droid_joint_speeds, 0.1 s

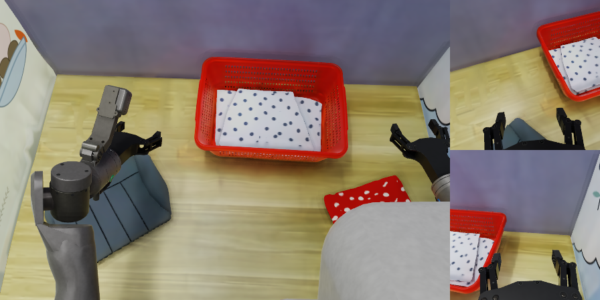R joints -22 9 4 -120 9 24 7, 462 -231 218, 95 14 -27, 14 -99 -2, 72. L joints 9 27 -19 -116 -10 57 -34, 461 323 201, 76 -24 -61, -29 -96 1, 72. Camera 28 147 980, 45 0 -89, 0 -100 0

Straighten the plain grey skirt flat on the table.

[0.00, 0.00, 0.00, 0.00, 0.00, 0.00, 0.00, 0.00, -0.03, 0.56, 0.04, 0.25, -0.01, -0.02, -0.42, 0.00]
